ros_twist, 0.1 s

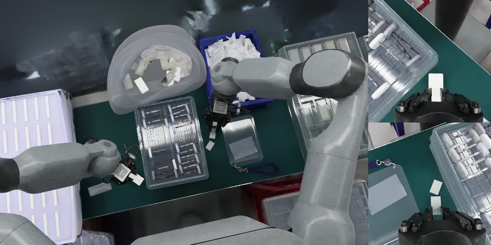R 355 -154 28, -33 12 -94, 37 93 -1, 18. L 253 161 23, -19 -17 -97, -69 73 0, 18. Camera 171 -5 1231, 19 -4 -98, -21 -98 0

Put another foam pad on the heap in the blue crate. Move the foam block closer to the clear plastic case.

right_twist: {linear: {x: 0.086, y: -0.085, z: 0.246}, angular: {x: 0.00, y: 0.01, z: -0.68}}
right_gripper: {position: 0.005}
left_twist: {linear: {x: 0.027, y: 0.028, z: 0.009}, angular: {x: 0.01, y: 0.01, z: 0.71}}
left_gripper: {position: 0.004}
